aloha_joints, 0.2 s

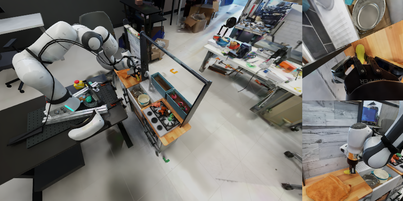R joints 16 66 2 -88 -41 161 -14, 647 210 132, 23 -13 -97, -90 35 -26, 31. Camera 311 -704 995, 29 52 -81, 87 -49 -1
[0.284, 1.150, 0.029, -1.537, -0.709, 2.806, -0.242, 0.34]

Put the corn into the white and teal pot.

[0.287, 1.116, 0.030, -1.573, -0.708, 2.803, -0.236, 0.00]
